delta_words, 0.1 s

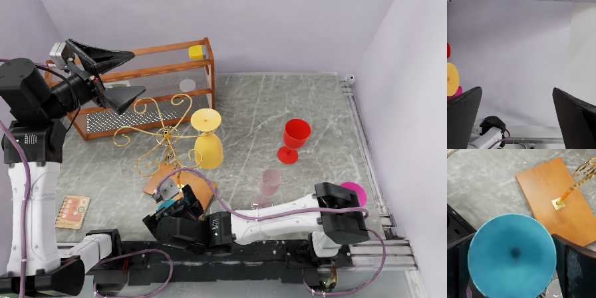R -137 802 276, -59 47 65, 74 0 67, 89. L -179 448 447, 69 1 72, -1 -100 2, 89. Camera 949, 1 86 51, 100 -2 0

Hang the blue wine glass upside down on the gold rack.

R tipaway 0 close 9 L right 0 open 1
